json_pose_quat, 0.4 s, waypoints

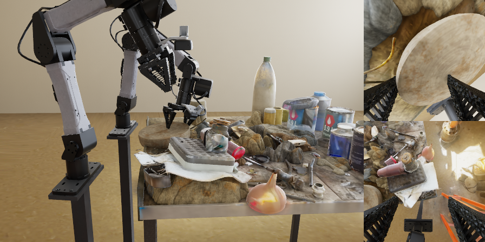R 277 -285 303, 46 1 -89, 0 -100 -2, 94. L 243 174 46, -21 -17 -96, -70 -66 27, 89. Camera 391 -1081 442, -10 95 -28, 99 10 1
{"right": {"position": [0.277, -0.285, 0.303], "rotation": [0.008, -0.972, 0.004, -0.236], "gripper": 0.094}, "left": {"position": [0.243, 0.174, 0.046], "rotation": [0.121, 0.910, -0.391, -0.061], "gripper": 0.089}}

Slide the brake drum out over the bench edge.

{"left": {"position": [0.205, 0.152, 0.060], "rotation": [0.147, 0.907, -0.386, -0.081], "gripper": 0.087}}
